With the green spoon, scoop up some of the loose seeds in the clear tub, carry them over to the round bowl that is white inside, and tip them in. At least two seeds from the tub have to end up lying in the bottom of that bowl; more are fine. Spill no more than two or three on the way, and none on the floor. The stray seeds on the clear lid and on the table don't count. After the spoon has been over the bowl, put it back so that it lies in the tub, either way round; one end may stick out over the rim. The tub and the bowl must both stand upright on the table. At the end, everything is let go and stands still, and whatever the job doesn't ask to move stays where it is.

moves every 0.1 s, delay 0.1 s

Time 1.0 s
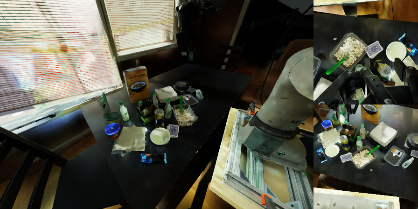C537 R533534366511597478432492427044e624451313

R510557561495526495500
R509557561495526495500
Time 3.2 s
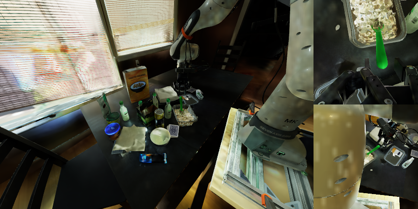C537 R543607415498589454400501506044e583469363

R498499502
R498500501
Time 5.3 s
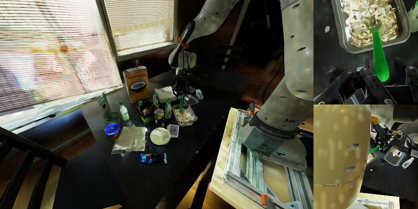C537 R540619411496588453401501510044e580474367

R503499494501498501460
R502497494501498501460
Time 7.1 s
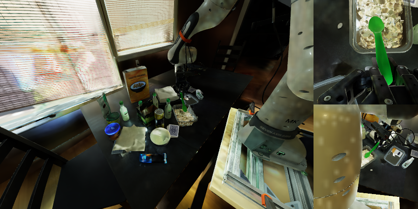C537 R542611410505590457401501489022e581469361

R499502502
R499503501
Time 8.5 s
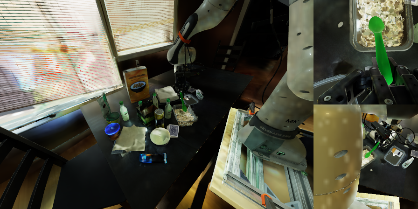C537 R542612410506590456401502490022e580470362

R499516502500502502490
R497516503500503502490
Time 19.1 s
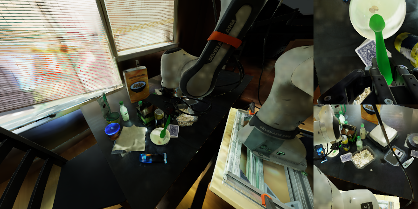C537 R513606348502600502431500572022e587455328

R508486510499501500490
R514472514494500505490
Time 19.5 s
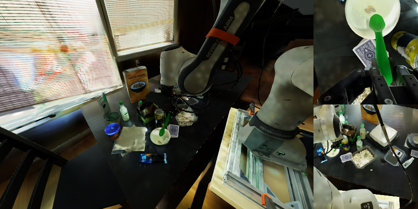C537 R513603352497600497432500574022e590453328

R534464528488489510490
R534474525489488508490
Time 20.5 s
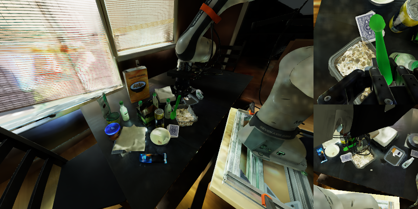C537 R529595377487595473412501547022e600452334

R512510529490483502490
R512514532490482502490
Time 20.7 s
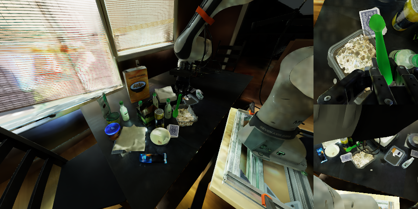C537 R533597384488593467407501537022e595454338

R512517533489481502490
R509516528490483501490
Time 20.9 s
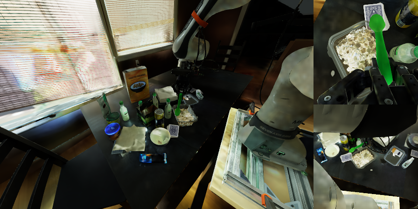C537 R534598387489592463405501530022e592455341

R510521530489483501490
R510524530488482500490
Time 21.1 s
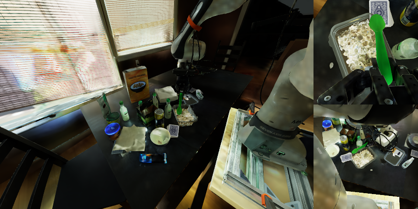C537 R536601392492591459402501522022e588458346

R509523526489484500490
R509527528488483499490
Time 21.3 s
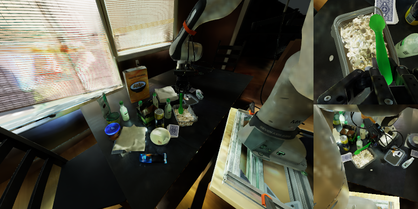C537 R537604396494589454401501513022e583462351

R510529529488482499490
R508524524490485499490
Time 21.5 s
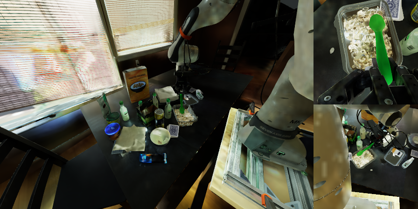C537 R539609401498586448400500504022e578468357

R507523519491488498490
R507520513492490497490
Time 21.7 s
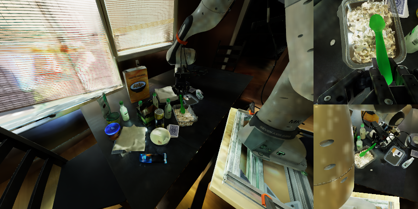C537 R540614405500584445400499498022e574473362

R505518508494492497490
R505518506495494497490
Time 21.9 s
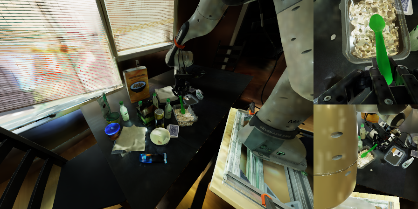C537 R540616406502583444400499496022e572476365

R505517504495495497490
R505515502495496497490
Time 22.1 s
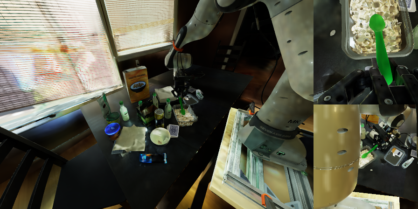C537 R540620407503582442400499494022e571480367

R505508501496497497490
R504502500497498497490
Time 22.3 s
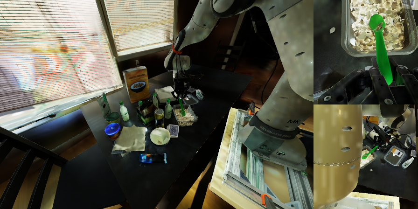C537 R540622407504581441400499493022e570482368

R504501501498498497490
R504501501499498497490
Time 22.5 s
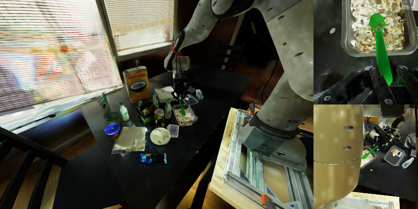C537 R540623407504580440400499492022e569483369

R504501501499498497522
R504500501499498497522
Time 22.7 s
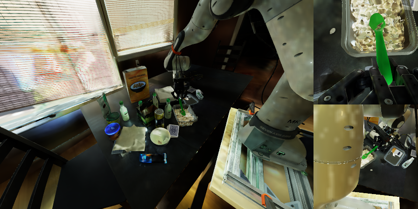C537 R540623407504580440400500492022e569483369

R504494506499498497522
R503487509499499498514
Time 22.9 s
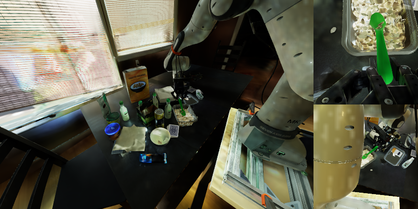C537 R540623408506580440400500491034e569484370

R501471514499501498540
R500459517499501499540
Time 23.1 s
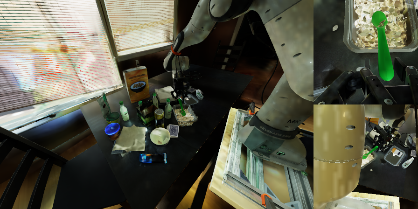C537 R540623409507580440401501490045e569484370

R500445514500501499540
R501435510500502498532
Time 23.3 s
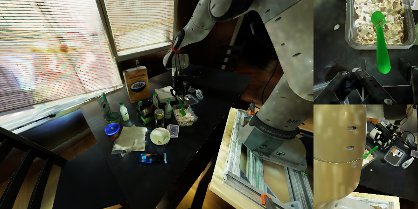C537 R540619412507579439401500489060e570484371

R502440504500502498523
R502449499500502498514
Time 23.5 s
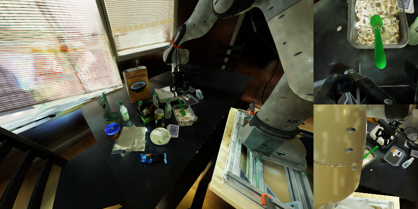C537 R539609415507579439401500490082e573481369

R503466496500502498505
R505480494
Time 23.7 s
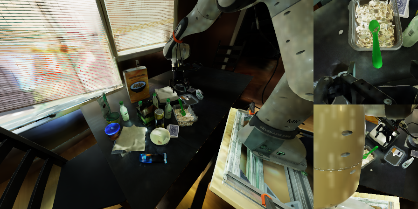C537 R539603416506580440401500490088e574478368

R505488493
R506491493
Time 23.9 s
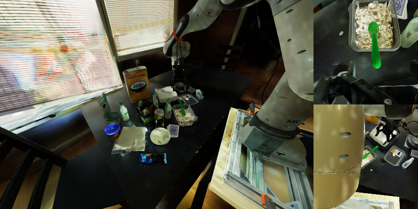C537 R539602416506580440401500490088e575478368

R505492493
R505492493
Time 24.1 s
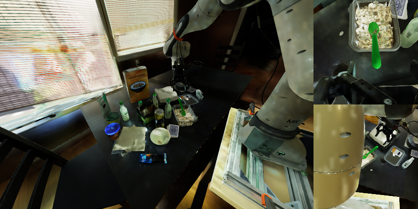C537 R539602416506579440400500490088e575478368

R504492494
R503493494
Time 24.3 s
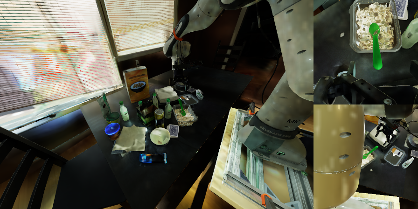C537 R540602416507579439400501491088e575477368

R502494495
R501497496
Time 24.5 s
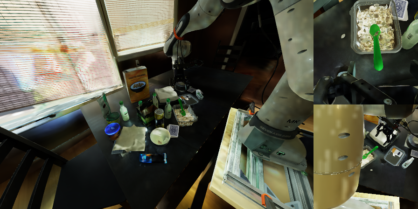C537 R540600415507579439400502491088e575476367

R500499497
hold
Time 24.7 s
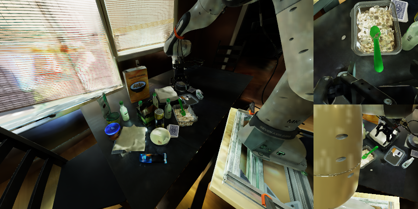C537 R540600414507579439400502491088e575476366

R500502501
R500502502
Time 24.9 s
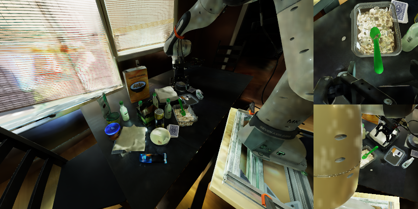C537 R540600414507579439400502491088e575475366

R500502503
R499502503
R499502502
R499502502
R499502502
R499502502
R499502502
R499502502
R499502502
R499502502
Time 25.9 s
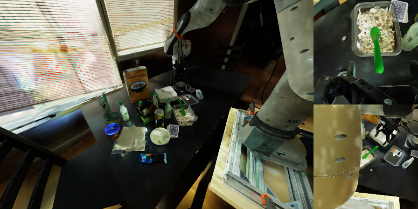C537 R540600414507579439400502491088e575475366

R499502501
hold
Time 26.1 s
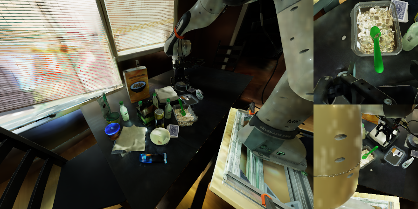C537 R540600414507579439400502491088e575476366

hold
hold
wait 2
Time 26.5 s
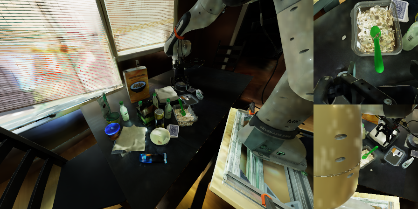C537 R540600414507579439400502491088e575476366

hold
hold
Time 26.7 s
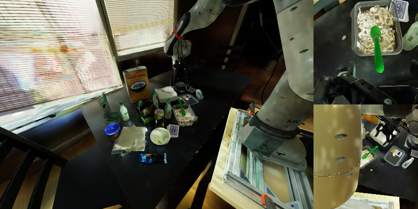C537 R540600414507579439400502491088e575476366

hold
hold
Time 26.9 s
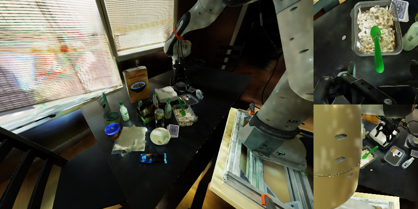C537 R540600414507579439400502491088e575476366

hold
hold
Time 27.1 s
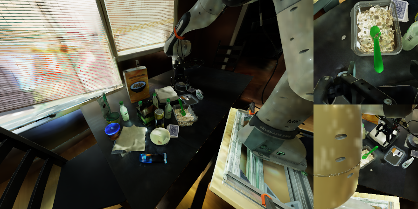C537 R540600414507579439400502491088e575476366

done
